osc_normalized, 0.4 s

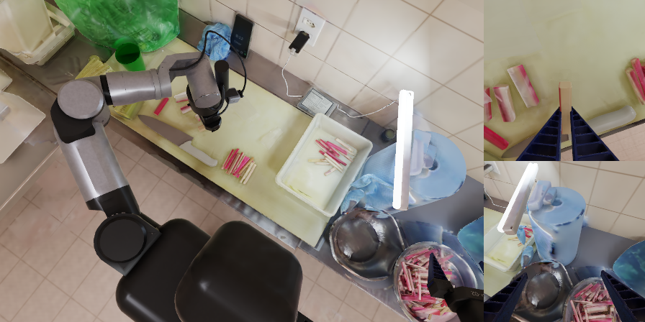R 343 -410 315, 75 32 -58, 41 -91 1, 103. L 369 303 76, 0 0 -100, -48 -88 0, 13. Camera 134 15 962, 21 14 -97, 55 -83 0

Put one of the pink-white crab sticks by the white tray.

[0.000, 0.000, 0.000, 0.000, 0.000, 0.000, -1.00, -0.018, -0.052, 0.007, 0.000, -0.004, 0.085, 0.78]
